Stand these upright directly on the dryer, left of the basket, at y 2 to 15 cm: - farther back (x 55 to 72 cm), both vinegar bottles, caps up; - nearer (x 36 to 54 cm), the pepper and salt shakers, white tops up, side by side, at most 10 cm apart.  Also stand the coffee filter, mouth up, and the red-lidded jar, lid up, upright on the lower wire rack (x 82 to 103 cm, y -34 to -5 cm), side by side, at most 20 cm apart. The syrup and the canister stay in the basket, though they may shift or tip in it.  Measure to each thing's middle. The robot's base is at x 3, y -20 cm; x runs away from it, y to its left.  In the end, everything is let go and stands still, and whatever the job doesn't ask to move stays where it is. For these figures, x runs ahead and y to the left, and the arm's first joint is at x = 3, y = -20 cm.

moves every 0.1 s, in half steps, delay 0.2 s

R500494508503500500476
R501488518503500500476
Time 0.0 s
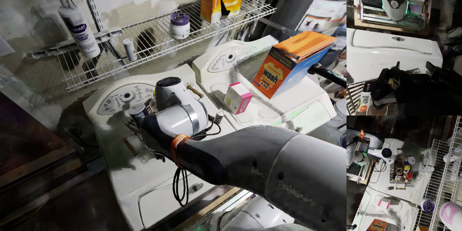C557 R500669310503596472417486445082e564562238

R502468545508498500479
R503452572513498502488
R506426610520496503500
R511410636523494503500
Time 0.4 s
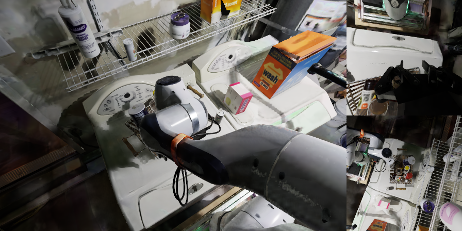C557 R499666313502597475418488445058e564562238

R512398657525492503500
R512392666525492501500
R512394666521492499500
R509396663518492499500
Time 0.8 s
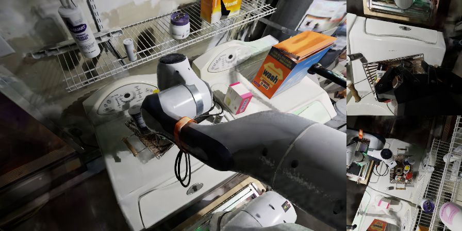C557 R500652333499599489419493442058e563561241

R508410644511494497500
R508422628507496496500
R508444595502496496500
R507460571500496494500
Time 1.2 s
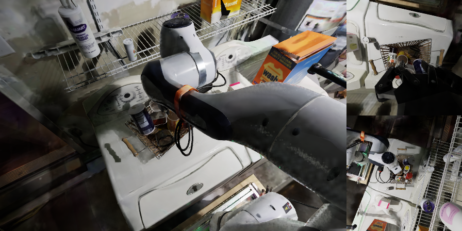C557 R501638354498600499420498440058e559561248

R506476544497496494500
R508486526497498494500
R508490514
R510492510
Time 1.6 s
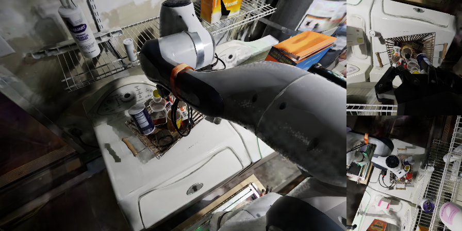C557 R501634361498600499421498439058e556561254

R510492507
R511492506
R508494506
R507496504
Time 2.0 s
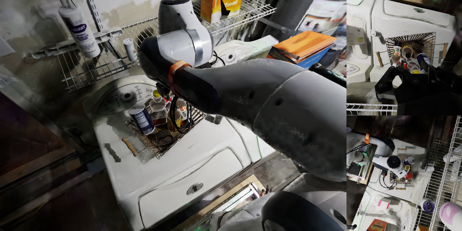C557 R501634362499600499421499439058e555561255

R503500503
hold
hold
hold
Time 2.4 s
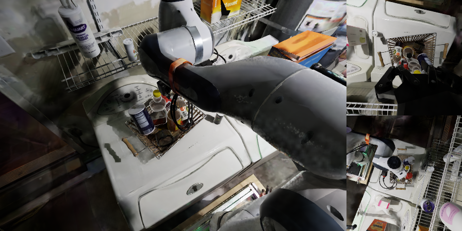C557 R502633362500600499421499439058e555561256

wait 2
R500508500
R500518500
R499546501
R500572503503500500500
R500600506
R500618506506500503500
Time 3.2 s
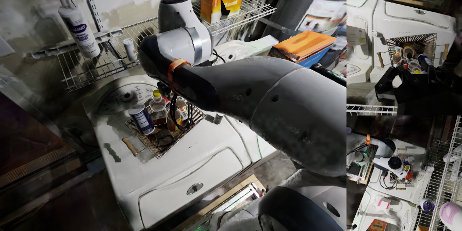C557 R502637363501600498421499439058e555561257

R500612503
R501602499
R501576499
R501556499
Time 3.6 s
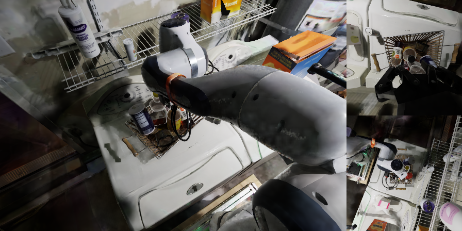C557 R502652363501600498421500438058e553562259

R501532499
R501516499
R501508499
R501506499
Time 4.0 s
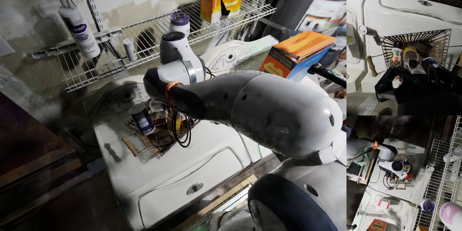C557 R502658363501600498421500438058e553562261

R501506499506500503460
R501506499506500503460
R503506497504500502460
R503502494501500501460
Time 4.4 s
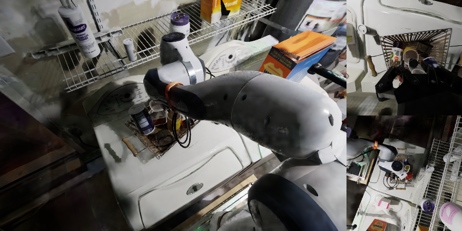C557 R501659364501600499421500438046e553562261

R504498493501500501463
R503496494501500501466
R504496496500500500466
R503498497500500500467
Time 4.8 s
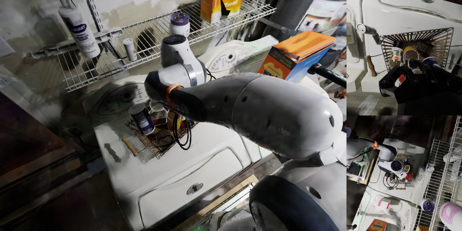C557 R502660364500600500421500438033e553562260

hold
hold
hold
hold
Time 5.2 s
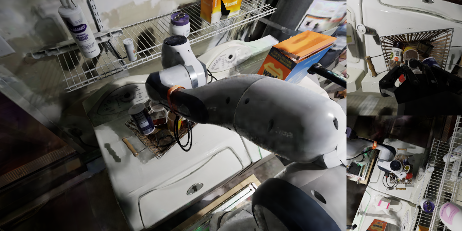C557 R502660363500600500421500438033e554562259

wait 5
R497486500
R494474500
R492448497
R489422494
R489392491
R490372487
R484346477500498500490
R478326468500496500490
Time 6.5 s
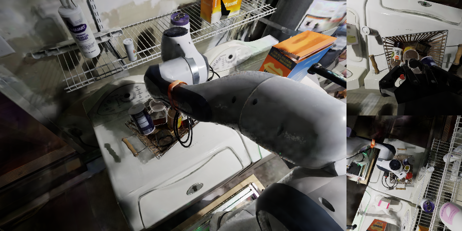C557 R502649362500600500421500438033e555561256

R449324455500490500490
R421332446500486500490
R378366436500480500490
R347398430497476500490
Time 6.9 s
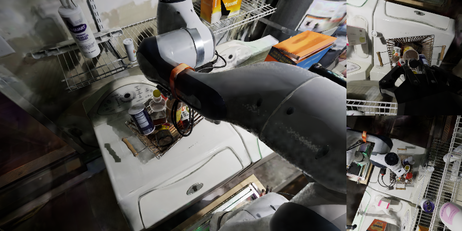C557 R499625356500600501424501435033e557561252

R322436429497474500490
R306464433496472501490
R296492449493474501490
R292508461493476501490
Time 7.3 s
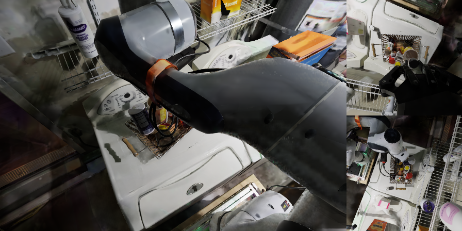C557 R478612344501600503435503424033e553561252

R294534487493482501490
R295552508493486501490
R309578544494492500490
R320598572
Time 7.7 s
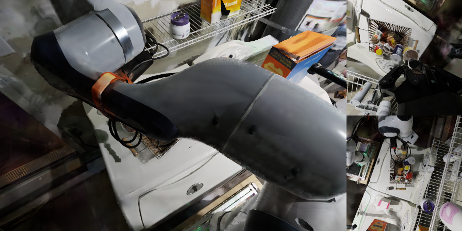C557 R451615337500600501446501416033e542564262

R345622595
R365638607
R404640605
R434636599
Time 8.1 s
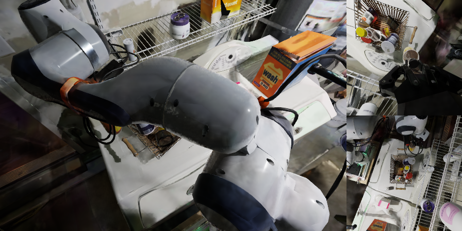C557 R431632346502600500449501414033e528572275

R463614577
R479594556
R485564534
R485546517
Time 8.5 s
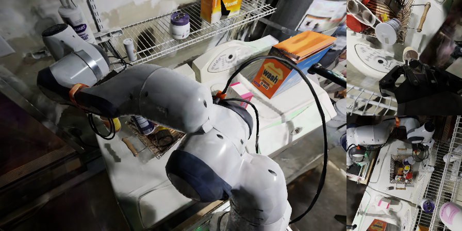C557 R426652359502600499447500415033e520580285

R487526504
R489514500
R490506498
R490504498
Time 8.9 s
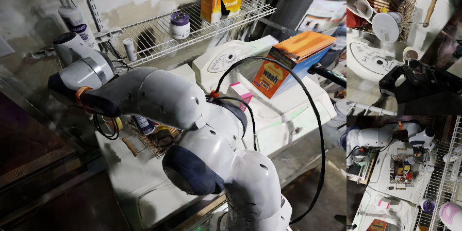C557 R425658361501600499447500415033e518582287

R490504498
R490504498
R492504497
R494504497
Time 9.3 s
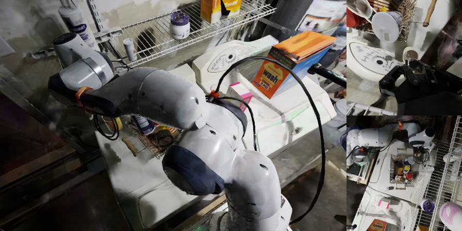C557 R425658361501600500447500415033e518582287

R496504496
R499502499
hold
hold
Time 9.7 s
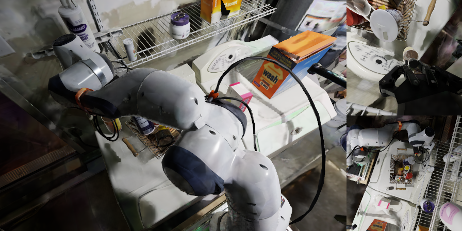C557 R424658361500600500447500415033e518582287

hold
R500506503
R497512506
R497522506
R498528507
R498528507
R498526507
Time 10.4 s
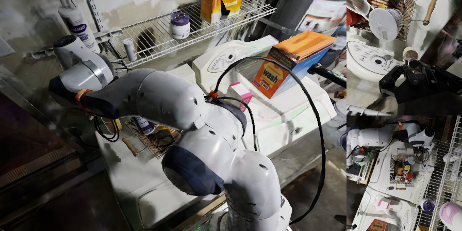C557 R424660361500600500447500415033e518582287

R497518506500500500522
R498510504500500500522
R498508504500500500522
R500508503499500499515
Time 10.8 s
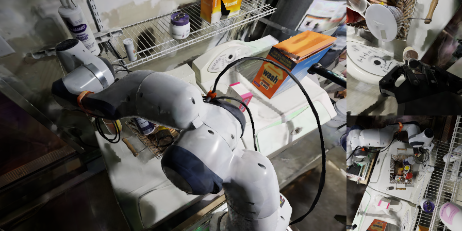C557 R424662361500600500447500415039e518583288

R501498501499500499507
R501488501
R503458500
R504430499
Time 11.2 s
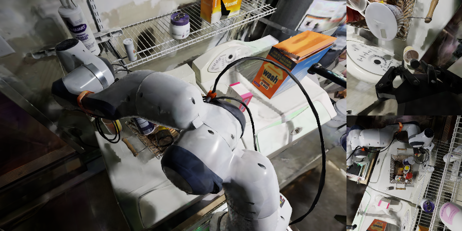C557 R423661362499600501447500415055e518583287

R523422486497502494500
R540426475497504494500
R577456459500512489500
R612482449503520483500
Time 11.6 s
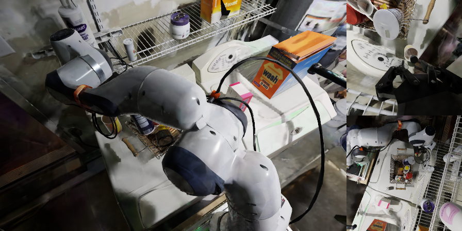C557 R424651362499600502447501415055e520580286

R656518443509532478527
R687540441515540472527
R702558445520546472525
R708568448523548472516
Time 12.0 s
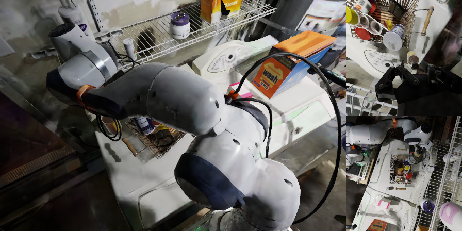C557 R440648358508600505438509422066e527573278

R706576455527548474508
R702580459532548475500
R697582475534550478500
R694582489539550480500
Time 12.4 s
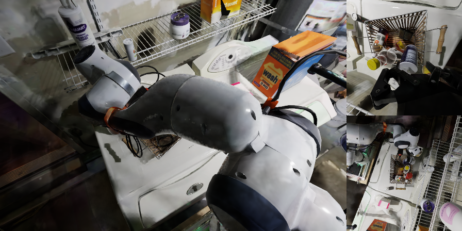C557 R468657354525596514424529441082e538566268

R679580517540548481500
R667580539541546483500
R632570554534538487500
R603562562530532491500
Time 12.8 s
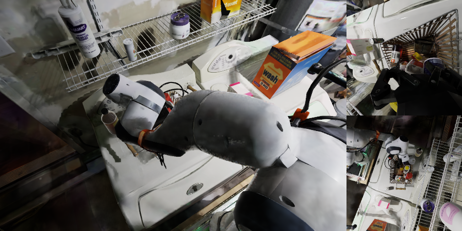C557 R496669356541588525418547469082e545563262

R565544554521524493500
R539534546516516496500
R516524529509510497500
R504516518506506497500
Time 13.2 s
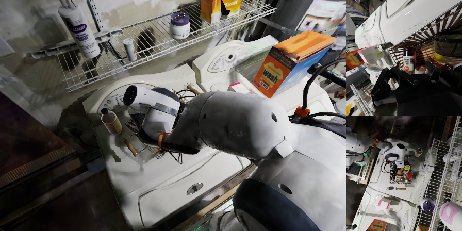C557 R510676364548582530417554486082e546563264

R500510511
R497508511
R497508508
R497508508
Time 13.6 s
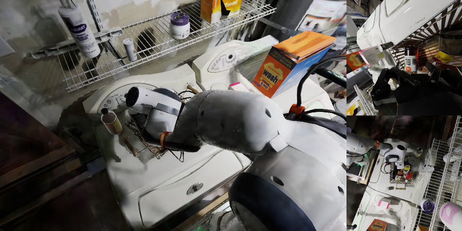C557 R511677365549581531417555488082e545564266

R497508508
R497506508
R496502507
R497500506
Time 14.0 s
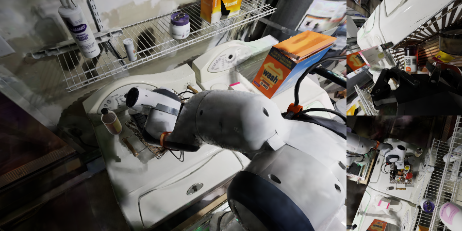C557 R510678365550581531417555489082e545564266

hold
hold
R503498497
R503498497
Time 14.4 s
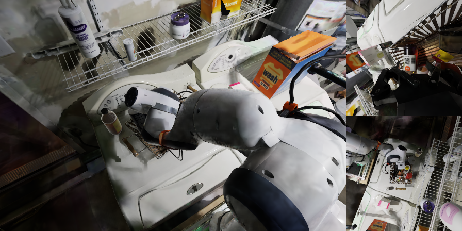C557 R510678366550581531417555489082e544564267

R503498497
R503498497
R503498497
R503498497
R503498497
R508506500
R513516505501500501500
R527542513503500503500
R535568522503500506500
R536578523503500506500
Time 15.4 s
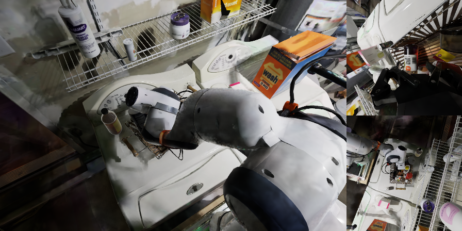C557 R511678367550581531417555490082e544564268

R533576523
R524562519
R517550515
R511540512
